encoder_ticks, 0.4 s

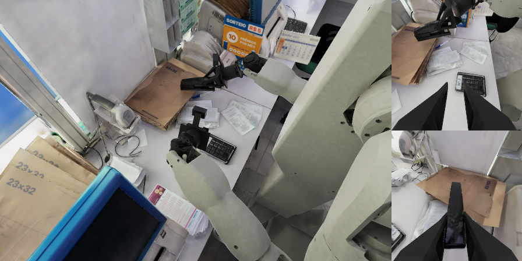R joints 18 -4 -6 118 10 -33 38, 496 -183 147, 77 43 -46, 48 -88 -2, 30. L joints -10 22 -10 -122 -20 30 77, 383 59 176, 12 -78 -62, -99 -15 1, 31. Camera 189 415 843, 27 -44 -86, -86 -51 -1
2255,1997,1984,3389,2164,1671,2478,30,1929,2293,1929,662,1821,2393,2927,31

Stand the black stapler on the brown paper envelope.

2178,2009,2016,3329,2181,1658,2457,0,1931,2297,1930,661,1818,2394,2928,32
